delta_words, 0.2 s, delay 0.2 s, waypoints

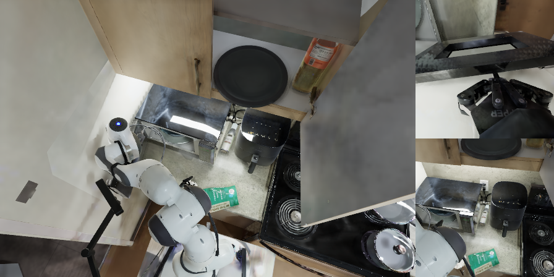R -462 1199 477, -31 95 2, -27 -6 -96, 1. Camera 1474, 0 91 42, 100 0 0

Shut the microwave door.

R right 60 near 20 tipaway 3 cw 4 tipright 4 close 1
